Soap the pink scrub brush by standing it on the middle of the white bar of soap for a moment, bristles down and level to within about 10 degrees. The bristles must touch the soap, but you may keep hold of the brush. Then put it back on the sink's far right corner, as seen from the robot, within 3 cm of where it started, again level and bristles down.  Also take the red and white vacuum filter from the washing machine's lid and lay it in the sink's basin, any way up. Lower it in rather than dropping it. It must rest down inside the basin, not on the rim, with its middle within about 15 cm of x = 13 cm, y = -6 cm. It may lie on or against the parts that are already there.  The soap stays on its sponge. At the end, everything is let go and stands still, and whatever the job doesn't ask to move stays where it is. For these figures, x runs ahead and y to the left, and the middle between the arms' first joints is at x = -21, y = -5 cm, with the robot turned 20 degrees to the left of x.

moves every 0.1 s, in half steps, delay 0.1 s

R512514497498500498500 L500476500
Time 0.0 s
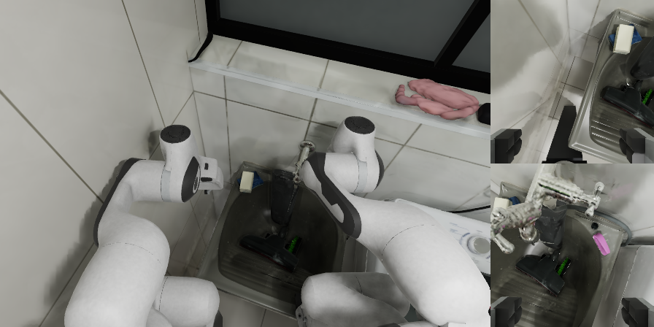C556 R571697363500600501600500499079e572613247 L463699357499600500600501501079e456616241

R524528496496498496500 L500454500
R541546493494498494500 L500430498
R545552493494498494500 L498426498
R528532496496498496500 L498458500
R528532498496498494500 L498458500
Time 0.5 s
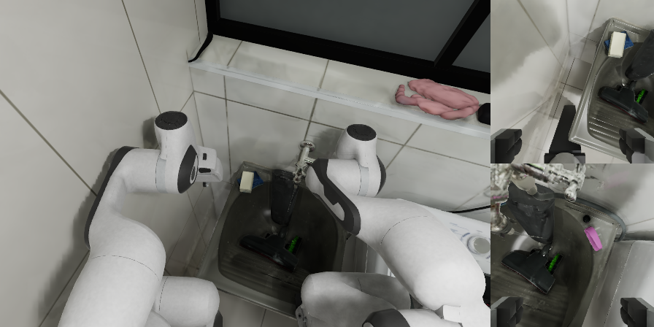C556 R580706361504600497600496500078e571611251 L464685357499600500600501501079e456618238

R536540494495498492500 L498448500
R530538496494498494500 L498452500
R528538500496498496500 L498450498
R532538498494496494500 L498452498
R528536496496498496500 L500454500
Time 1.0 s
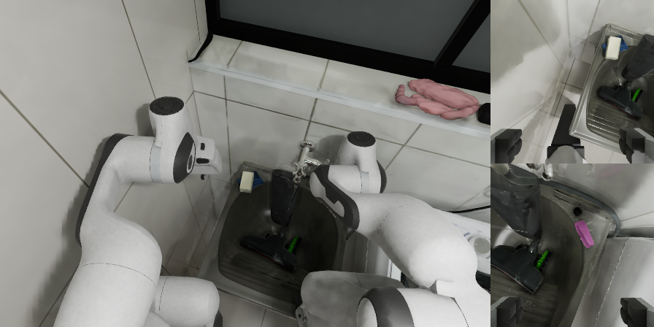C556 R586714359509599493600491502078e571609257 L464675357499600500600501501079e456618237

R528540502496498496500 L498456498
R530542502495498492500 L498464500
R540562503493496489500 L498468502
R538568508495492492500 L498486500
R531562510500480498500 L500508502
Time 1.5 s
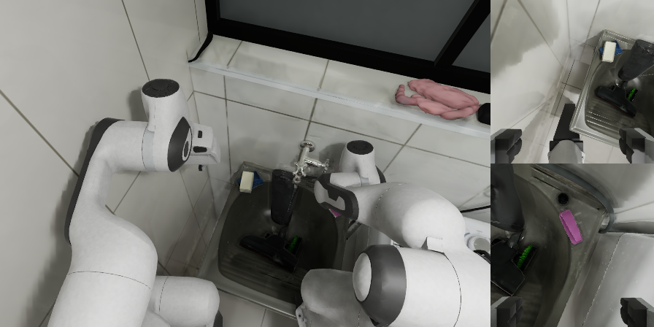C556 R595729359515598487599485507078e572607272 L463665357499600500600501501079e456618237

R531562514504470502500 L500504502
R527566516508468505500
R523562518506470504500
R513540515504480502500
R511528515504484502500
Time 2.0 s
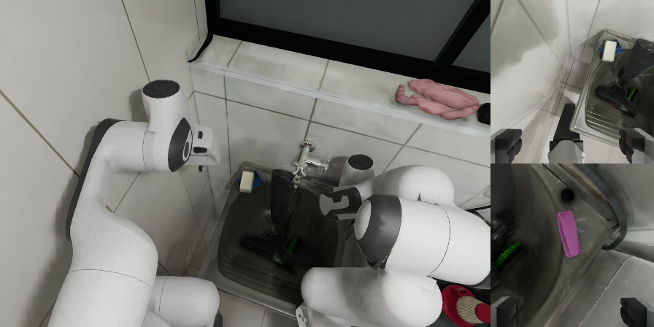C556 R601743363515599495594488530078e577607290 L463665357499600500600501501079e456618237

R507526514504484500500
R507534511504486502500
R507528511502488502500
R505516510502490502500
R503512508502492500500
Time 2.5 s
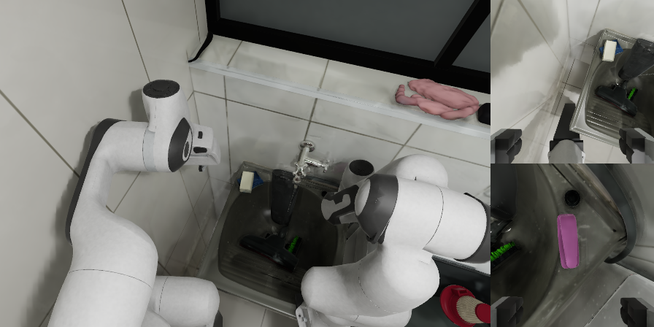C556 R603749366514599499590488541078e579609299 L463665357499600500600501501079e456618237

R502514506502494500500
R504516506502494500500
R506516506502492500500
R503516508502492502500
R504510504
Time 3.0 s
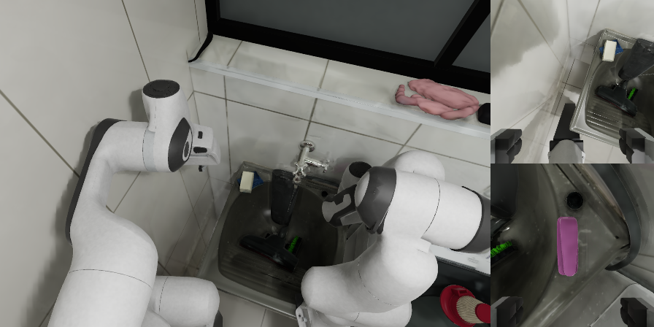C556 R603753367513599502588488547078e581610303 L463665357499600500600501501079e456618237

R502504502
hold
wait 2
R495508508502500502500
R491516513504500506500
R484538529507498512493
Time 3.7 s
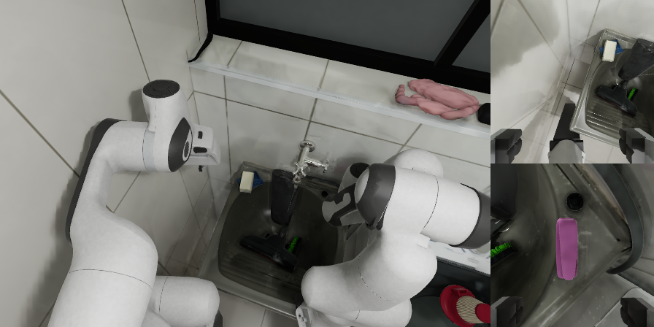C556 R602754368511599503588489547078e582612307 L463665357499600500600501501079e456618237

R482548535507498516493
R488538529505500512495
R493528520503500508500
R495524514504500506496
R491532511501500508500
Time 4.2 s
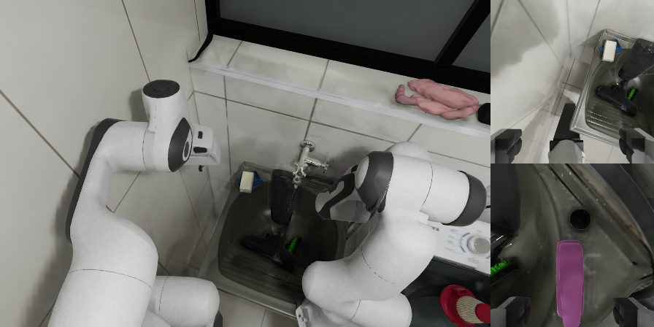C556 R599763374501600507588495547067e587617317 L463665357499600500600501501079e456618237

R497526512
R499516508500500504496
R496512504
R498518502
R500518506500498502500
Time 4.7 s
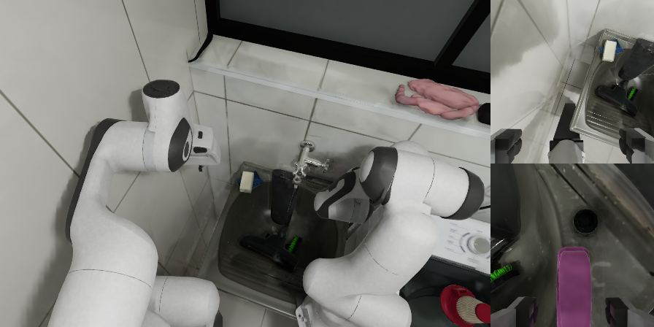C556 R598768375498600507588499547054e591621321 L463665357499600500600501501079e456618237

R500516506
R500514506500500504500
R500510502
R500506502500500502460
R500502502500500500460
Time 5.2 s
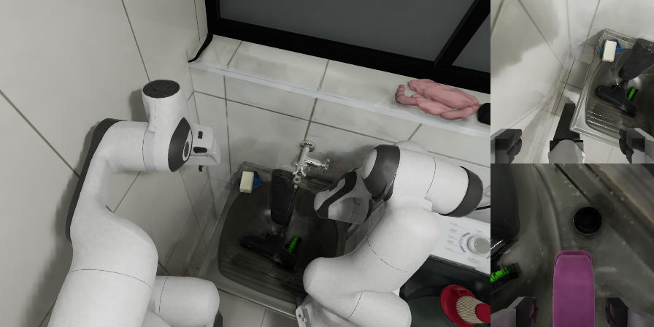C556 R598771376496600507588501547041e593623324 L463665357499600500600501501079e456618237

R498500502500500500460
R500502500500500500474
R500502500500500500474
R500502500500500500474
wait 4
R500492498
R502484496
R497450484500504498490
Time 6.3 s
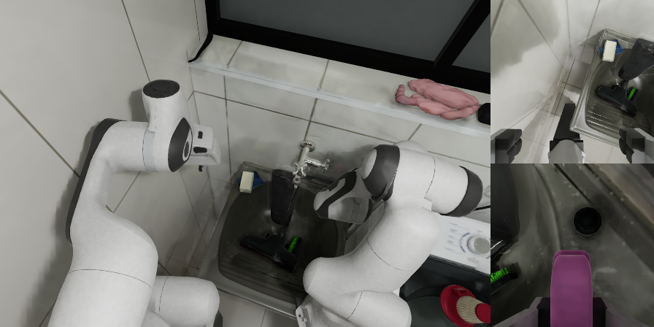C556 R598770376496600507588500547026e591621321 L463665357499600500600501501079e456618237

R492420473498508498490
R468430464498522494490
R454462461498534494490
R438492464500530494490
R442492468500524494490
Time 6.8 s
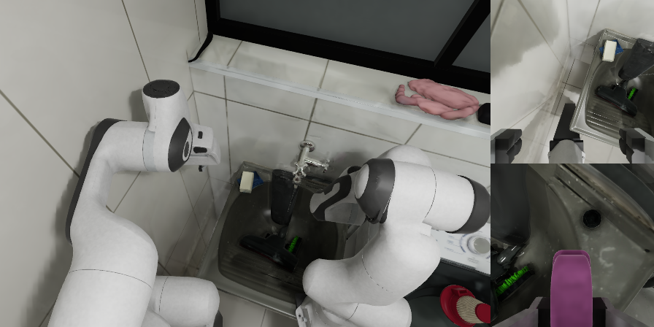C556 R590759368501600506596498528026e581613309 L463665357499600500600501501079e456618237

R444488474500518494490
R435492476502512496490
R433496476504510498490
R433494476504508498490
R433494478502508498490
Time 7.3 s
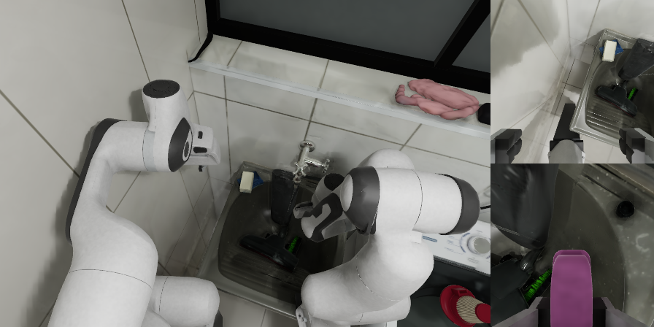C556 R573757362504600508598494517026e574611306 L463665357499600500600501501079e456618237

R433494480504510498490
R435494484504510498490
R435494486504508498490
R432492496502510498490
R428494499502510498490
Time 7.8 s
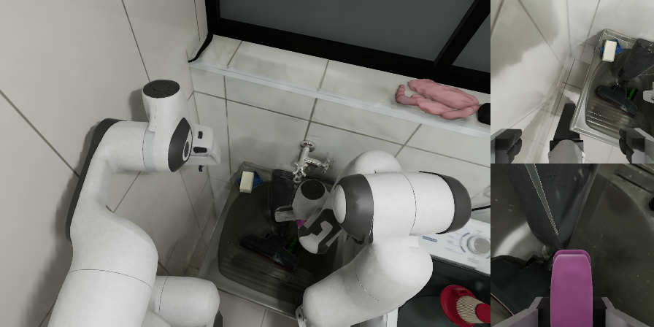C556 R556756358506599510599493508026e569610304 L463665357499600500600501501079e456618237

R429492507502514498490
R433492512502520498490
R435494520500524498490
R432494524500524498490
R436494532498522498490
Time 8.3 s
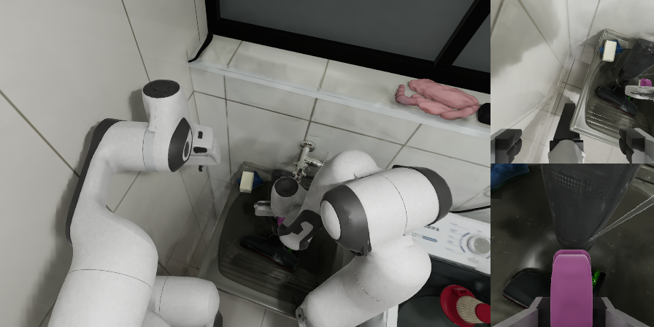C556 R538755362508599510599493490026e563611305 L463665357499600500600501501079e456618237

R440492534498522498490
R441492538498522500490
R440492536500522500490
R443492540500522500490
R445492543500522498490
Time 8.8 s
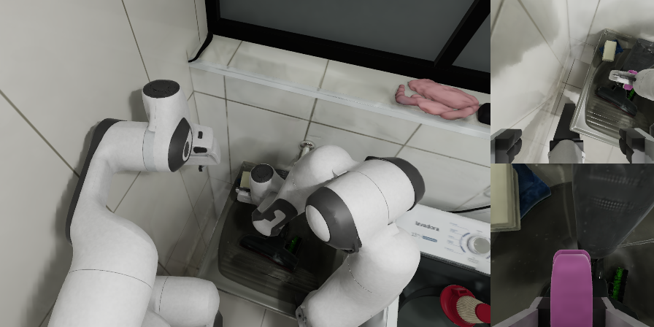C556 R522753372510599508595493470026e557614309 L463665357499600500600501501079e456618237

R452494553500520502490
R458498557500518506490
R470500562499516508490
R476500563499514508490
R483498539500508504490
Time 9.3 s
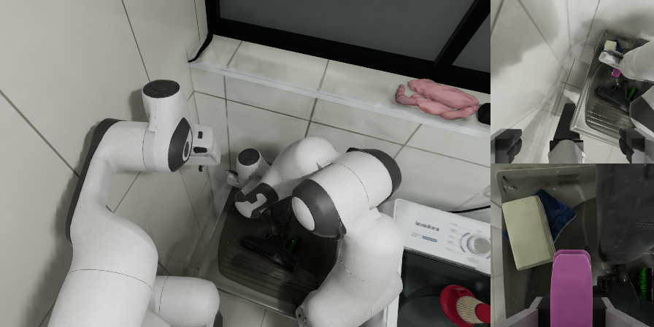C556 R512753387506600507589498454026e552618316 L463665357499600500600501501079e456618237

R490502531500504502490
R492504530500504502490
R489506539500506504490
R492506530
R495502520
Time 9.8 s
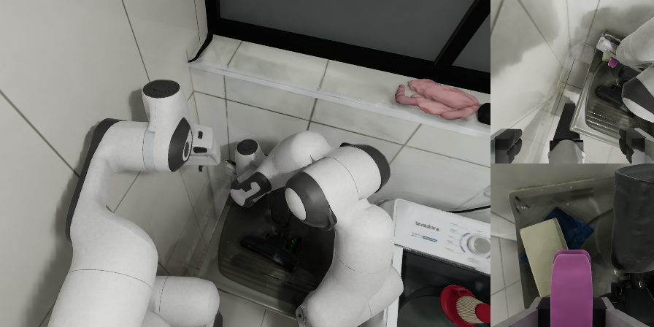C556 R510755395504600507587500451026e550622322 L463665357499600500600501501079e456618237

R497500516
R499502516
R499504514
R499502514
R499500514
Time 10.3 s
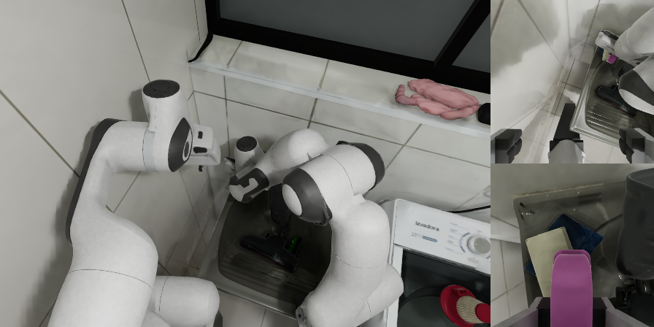C556 R509756399504600507587500451026e549624325 L463665357499600500600501501079e456618237

R499502512
R500500506
hold
R500494500
R500494500
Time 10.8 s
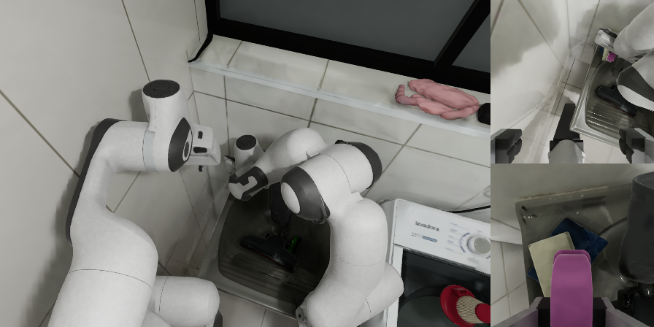C556 R509756400504600507587500451026e549625326 L463665357499600500600501501079e456618237

R500496500
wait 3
R500502504
R499504510
R497506516
R497508516
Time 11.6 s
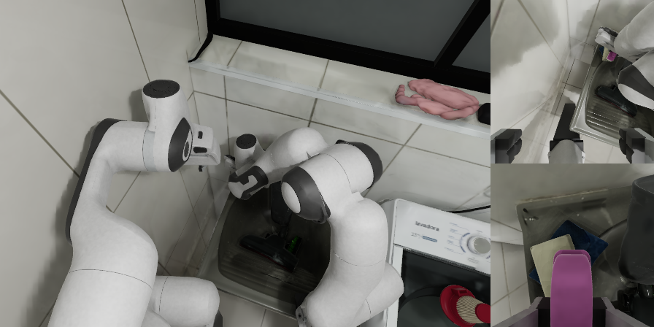C556 R509756402504600507587500451026e549625326 L463665357499600500600501501079e456618237

R497506514
R497506512
R497508514
R497512514
R499510512
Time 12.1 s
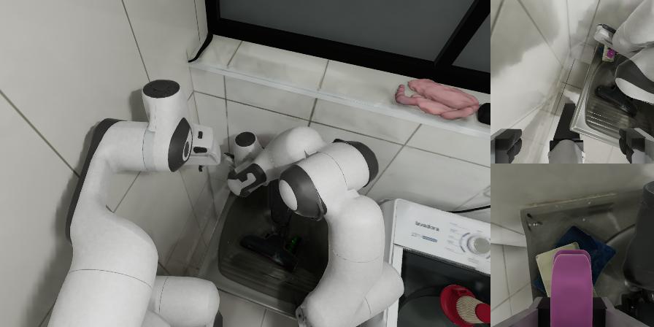C556 R508758405504600507587500451026e549627329 L463665357499600500600501501079e456618237

R499510508
R498512504
R498512504
R498512504
R500514502
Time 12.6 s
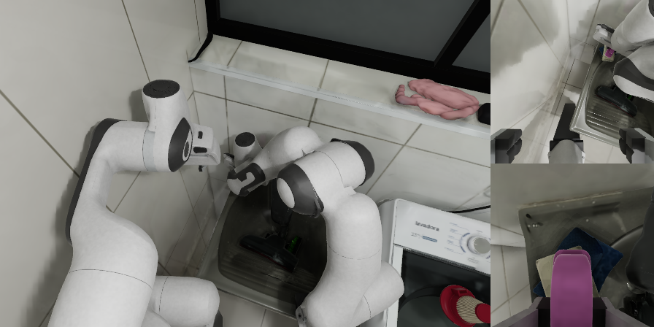C556 R508760406504600506587500451026e548629330 L463665357499600500600501501079e456618237

R500512502
R500500500
R500500500
hold
hold
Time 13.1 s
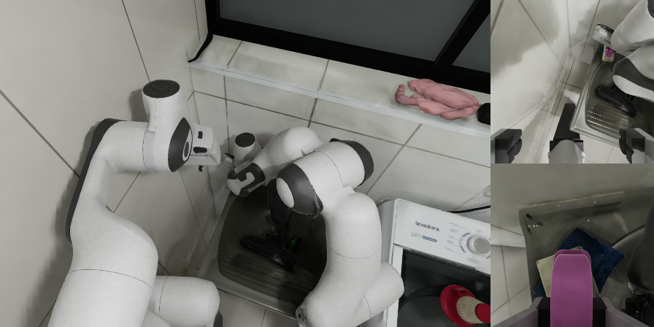C556 R508761406504600507587500451026e548629331 L463665357499600500600501501079e456618237

hold
hold
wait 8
R500488498
R500476496
R501454482
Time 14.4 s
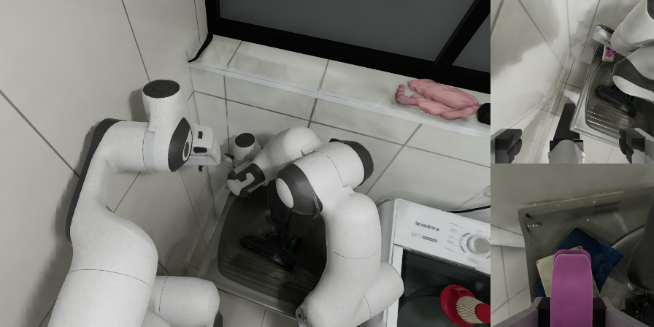C556 R508760406504600507587500451026e548628329 L463665357499600500600501501079e456618237

R504438468
R512450447496498496490
R518472435496496494490
R521494431497494492490
R523496431498494494490
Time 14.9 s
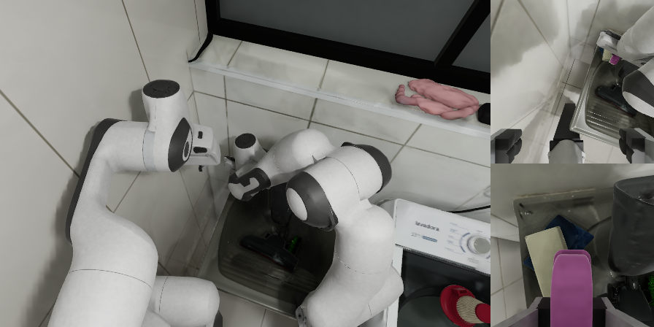C556 R511751392508600505588495454026e551620319 L463665357499600500600501501079e456618237

R526496434498494494490
R528496436500494494490
R534500440501494492490
R538500442498494494490
R546502447500486500490
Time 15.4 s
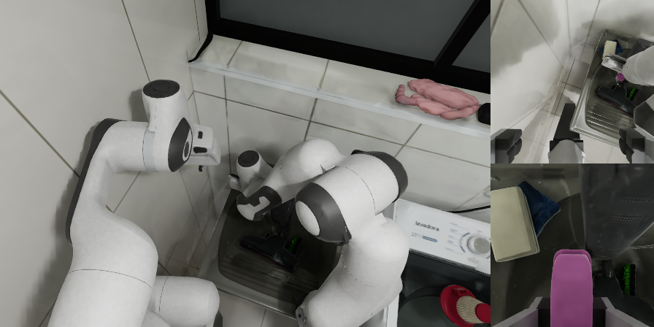C556 R518752377514599503590489458026e554615312 L463665357499600500600501501079e456618237

R549504451504480506490
R557508456505480508490
R559510462504480506490
R560508470504478506490
R560510470504478506490
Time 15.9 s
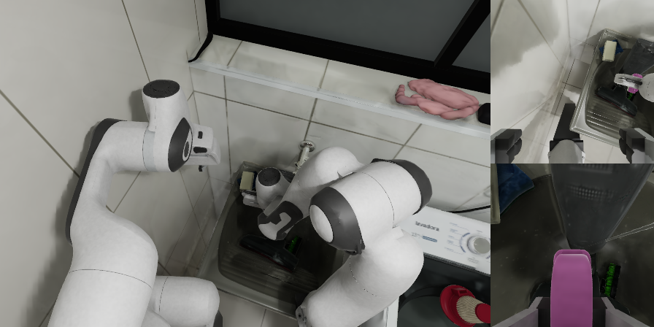C556 R533755365508599507597494476026e561612306 L463665357499600500600501501079e456618237

R564510472504480506490
R566508476504480506490
R569504486504478506490
R571504491504480506490
R570504499502486502490
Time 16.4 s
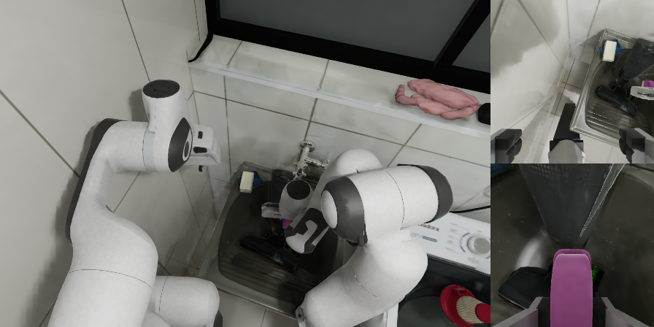C556 R551758359501599511600500495026e567611307 L463665357499600500600501501079e456618237

R570504503498490500490
R569502511498490498490
R571500515498490498490
R567498520498492498490
R567498524498492500490
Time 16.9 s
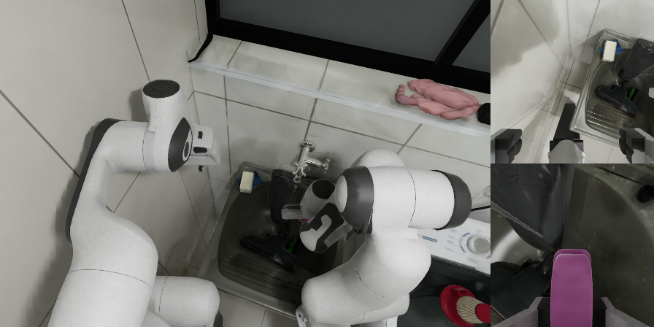C556 R569759361501600509600499503026e574612308 L463665357499600500600501501079e456618237

R568500527498492500490
R569500525498492498490
R562500526498486498490
R560498528498482500490
R558500528498474502490
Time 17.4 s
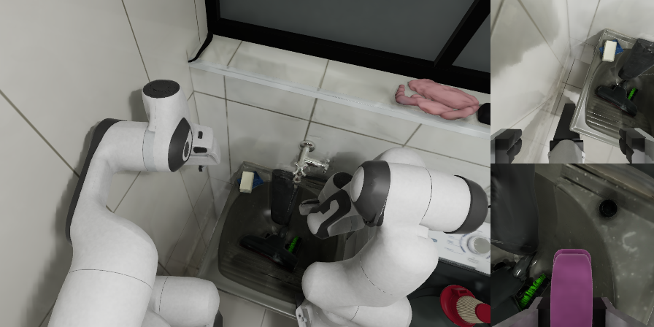C556 R585759367501600508599498514026e583613309 L463665357499600500600501501079e456618237

R558502530498466502490
R550502531500462504490
R546502529500462504490
R532518524498472502490
R517530519498484500490
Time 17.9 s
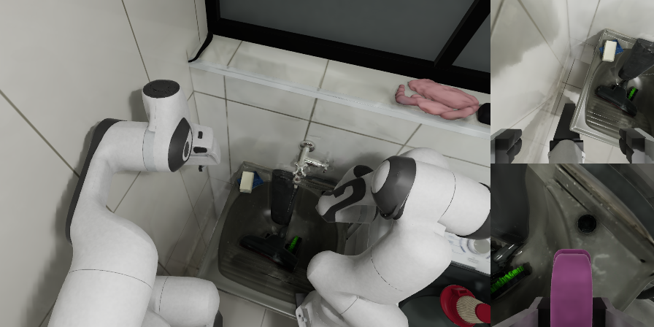C556 R598760373496600507590500544026e593616311 L463665357499600500600501501079e456618237

R503528516500490500490
R503520510e519518519
R506516504
R500520506
R501516508
